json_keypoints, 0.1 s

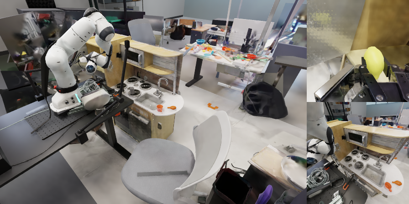R 420 397 245, 53 82 -24, 84 -46 29, 34. Camera -317 -1081 903, 60 54 -60, 67 -74 1
{"arm": {"points": [356.8, 298.6, 273.5, 397.0, 409.1, 237.3, 442.7, 384.2, 253.0]}}

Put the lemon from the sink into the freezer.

{"arm": {"points": [387.2, 326.4, 249.6, 453.1, 423.9, 224.0, 468.9, 412.0, 227.1]}}
